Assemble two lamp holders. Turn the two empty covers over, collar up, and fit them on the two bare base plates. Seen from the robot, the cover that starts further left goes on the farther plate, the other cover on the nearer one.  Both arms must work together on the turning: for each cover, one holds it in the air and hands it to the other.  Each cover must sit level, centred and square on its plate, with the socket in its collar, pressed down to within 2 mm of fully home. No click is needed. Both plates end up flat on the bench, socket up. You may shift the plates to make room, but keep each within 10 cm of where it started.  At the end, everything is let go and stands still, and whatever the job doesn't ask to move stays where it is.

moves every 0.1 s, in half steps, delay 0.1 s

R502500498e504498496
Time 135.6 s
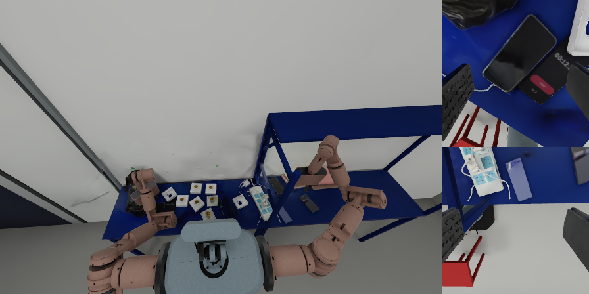C546 R611718368498600500600502504082e655683342 L384774378498600502571500570082e411741334

R508502496e513490485 L496496502
R523504491500500498500e528484470 L496496502
R533508484500502498500e539476452
R541512476500504498500e548472435
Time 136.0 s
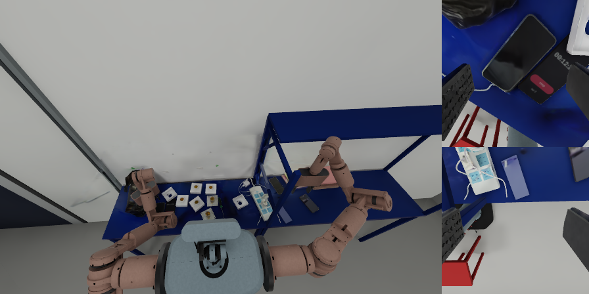C546 R616719366499600499600501503082e661680335 L385774378498600502571500570082e411741334

R548518467500506500500e555470417
R551524457498510504500e558474399
R551530445496512508500e555478383
R546538437497514514500e550486369
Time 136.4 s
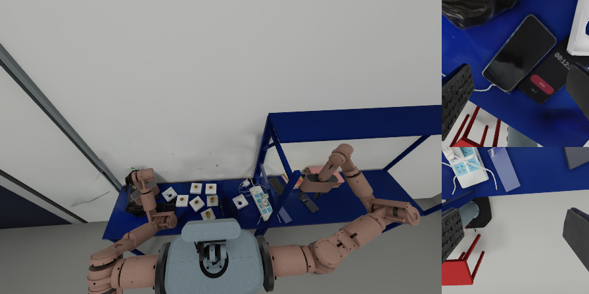C546 R626725357496600497600504497082e671676315 L384774378498600502571500570082e411741334

R534544430497518520500e542498356
R518548425498520526500e531508352
R500552424500522532500e519522349
R482552429502524536500e505536350
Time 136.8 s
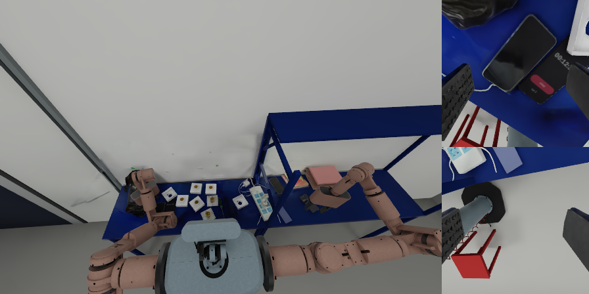C546 R630734343481598496597519486082e678676290 L384774378498600502571500570082e411741334

R466552436504526540500e492544357
R451548447506526542500e480554367
R438540458506526542500e471558382
R432530472508524541500e466560398
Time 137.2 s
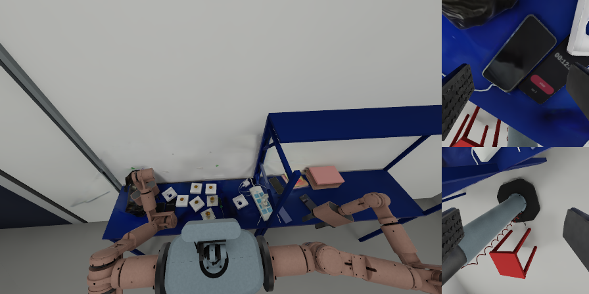C546 R622744331453588504584546470082e676685261 L384774378498600502571500570082e411741334

R433522484510522539500e461560412
R436514492508520535500e462556428
R446508497506516528500e465546446
R458504502507510522500e472534460
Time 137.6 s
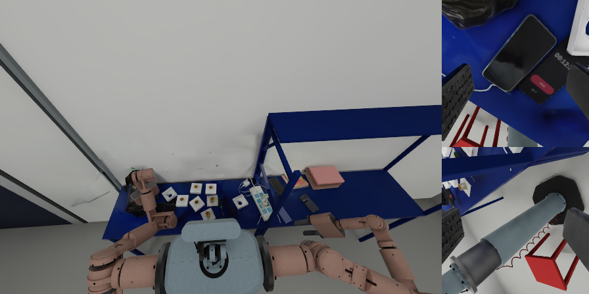C546 R608749327432571518562568461082e668697244 L384774378498600502571500570082e411741334

R474500502505506512500e483522477
R490498503504504504500e493510490
R496498504
hold
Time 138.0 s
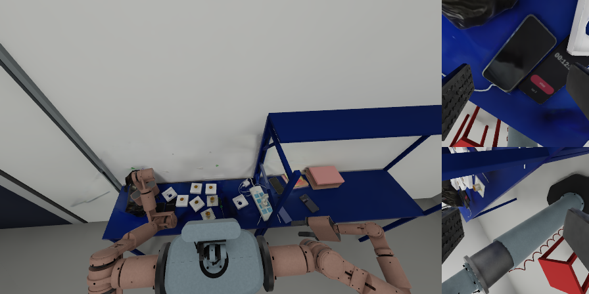C546 R605749327429567522557572461082e665701239 L384774378498600502571500570082e411741334

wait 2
R496506502500502502500e496508496
R490522497500508506500e479526479
R474540497501516514500e456554457
R452558497501524522500e431582446
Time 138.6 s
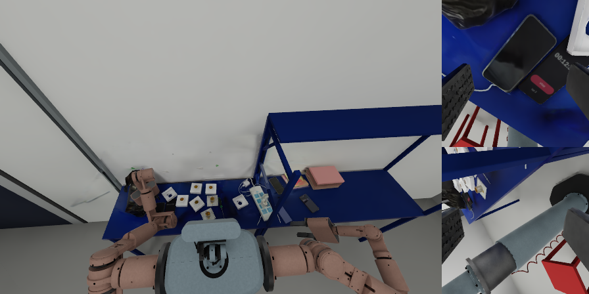C546 R603752326428565525552574458082e661705236 L384774378498600502571500570082e411741334

R424566502500526528500e407604445
R389562512504524532500e386618455
R354548524506520538500e369622470
R326526534508516543500e360618490
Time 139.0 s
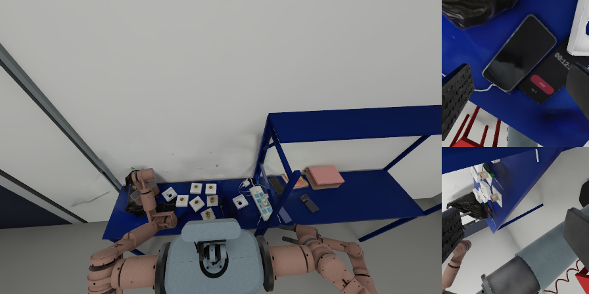C546 R580767328421546540524584452082e638728227 L384774378498600502571500570082e411741334

R311498543510510543500e357608506
R313470543512504539500e367592520
R332452538514500533500e384570527
R368448530512498527500e410548525
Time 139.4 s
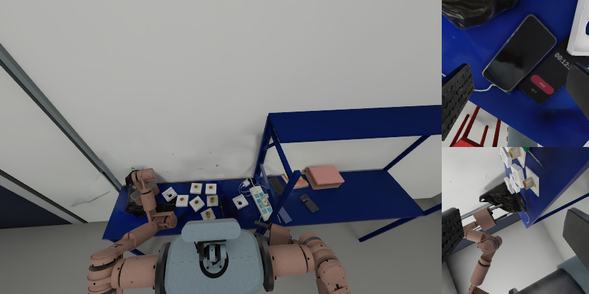C546 R547765335414523545501590456082e616745227 L384774378498600502571500570082e411741334

R421462519507498516500e447528519
R469482508504500506500e480510507
R494494504
hold
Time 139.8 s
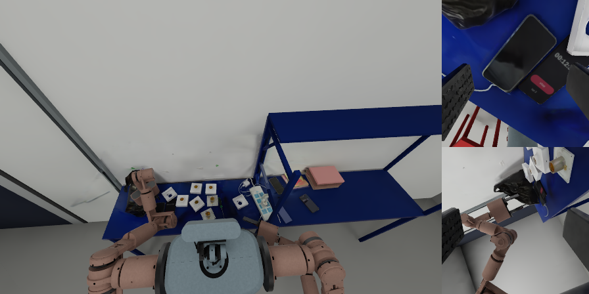C546 R533759338412512545492591460082e604751230 L384774378498600502571500570082e411741334

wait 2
R491502518500504502500e491508510
R466504562498512506500e464530534
R433496612495520510500e432552566
R399472648497524514500e406560597
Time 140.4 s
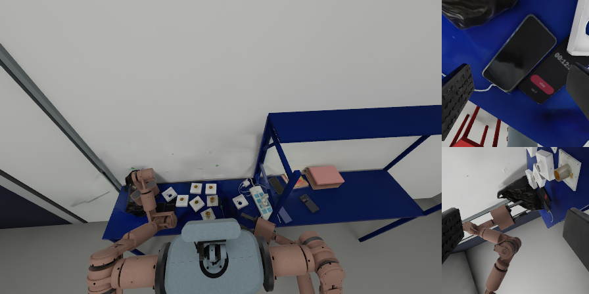C546 R526760350416511553486590459082e597756238 L384774378498600502571500570082e411741334

R374436663503524518500e391556618
R363400652511520521500e389542626
R369376625515516519500e399524618
R391380588513510515500e420510596
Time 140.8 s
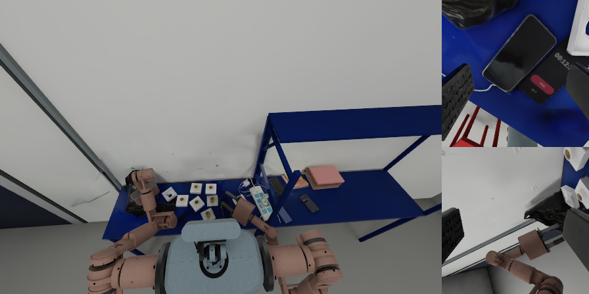C546 R500744382425498566467588465082e578765258 L384774378498600502571500570082e411741334

R429414548511504511500e450502561
R471462516506502504500e481500525
R494490502
hold
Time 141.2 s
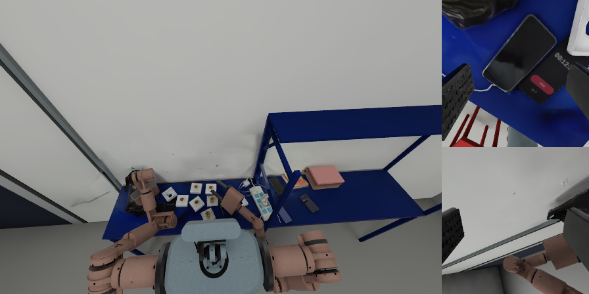C546 R491733388426492567463588470082e570765268 L384774378498600502571500570082e411741334

hold
hold
L507506514504500506500e504506494
L525520548509500515500e511518483
L550532569515502519500e515526475
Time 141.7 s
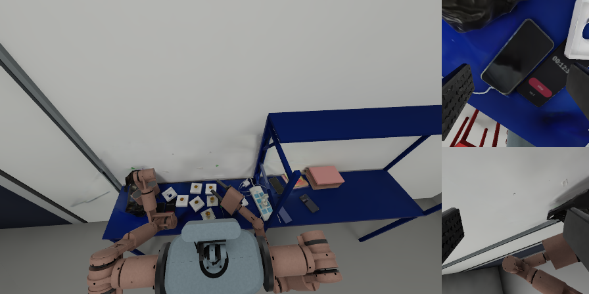C546 R491733388426492567463588470082e570765268 L386775382493600505570501571082e412742333

L551528555513504515500e513522477
L527516522506504506500e507510488
L506504502
hold
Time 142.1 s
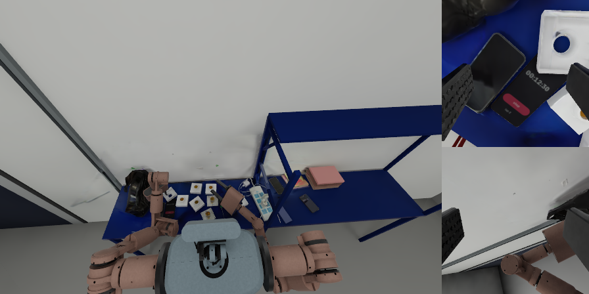C546 R491733388426492567463588470082e570765268 L393779389486598511571502570082e414745330

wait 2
L505502514502500504500e500500502
L515506547509502513500e496502502
L533512580517504519500e494504500
L553520593523506523500e492506500
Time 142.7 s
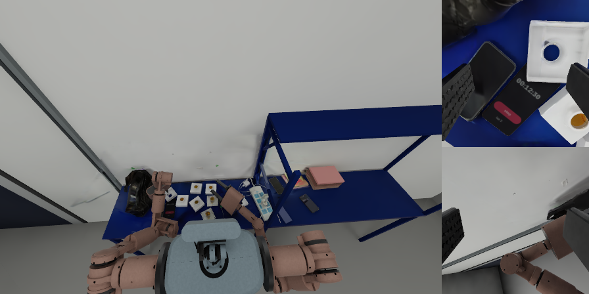C546 R491733388426492567463588470082e570765268 L395779397481597517571502570082e413745330

L567526590525508521500e494508498
L568528570521510515500e496506496
L548520541514508509500e496504498
L517510513504504504500e498502498
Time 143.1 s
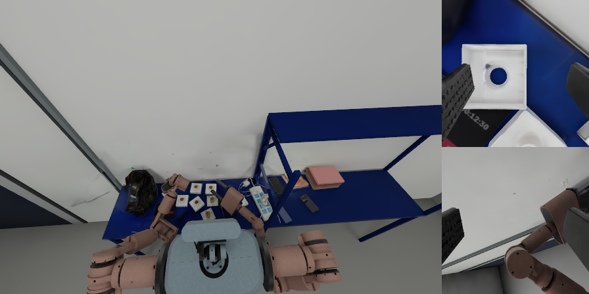C546 R491733388426492567463588470082e570765268 L408784413470589533574500567082e412746330

hold
hold
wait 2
L498528504e495510490
L492582508e486524473
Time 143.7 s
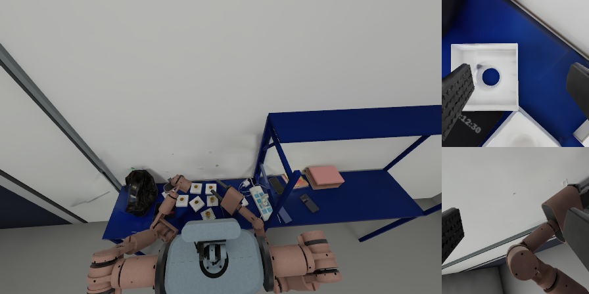C546 R491733388426492567463588470082e570765268 L410787415469589535575500566082e412747329

L490596501e484528469
L492552496e491516481
L498516496
hold
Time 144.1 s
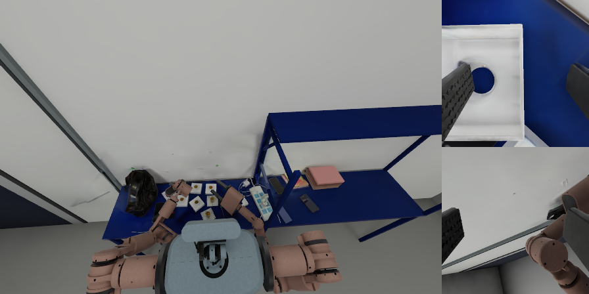C546 R491733388426492567463588470082e570765268 L408800415469589534575501566082e410750326

hold
hold
L500500500502500500460
L500500500502500500460
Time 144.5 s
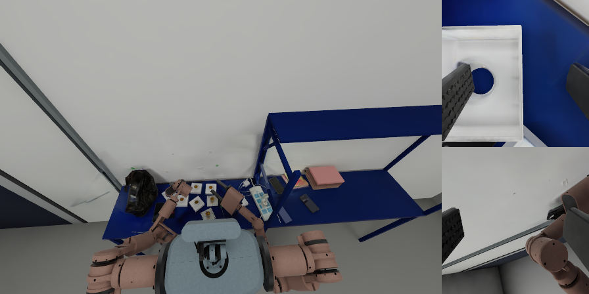C546 R491733388426492567463588470082e570765268 L408800415469589534575501566070e410750325

L500500500500500500460
L500500500500500500460
L500500500500500500471
L500500500500500500489
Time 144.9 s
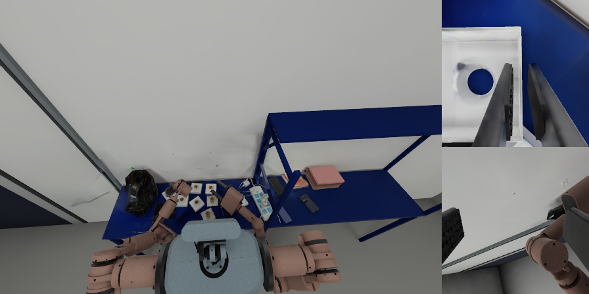C546 R491733388426492567463588470082e570765268 L408800415469589534575500566002e410750325

hold
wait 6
L498470500e502492508
L500418500e506476526
L500408502e506472530
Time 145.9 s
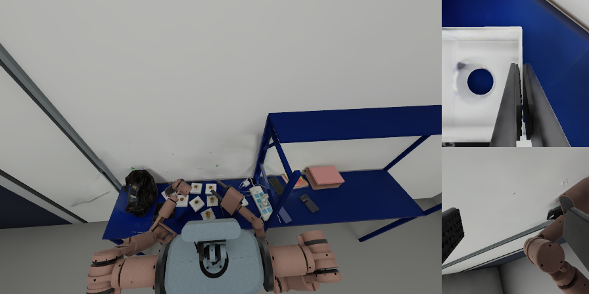C546 R491733388426492567463588470082e570765268 L408795415469589534575501567002e410750326

L502450504e505484516
L502488502
hold
hold
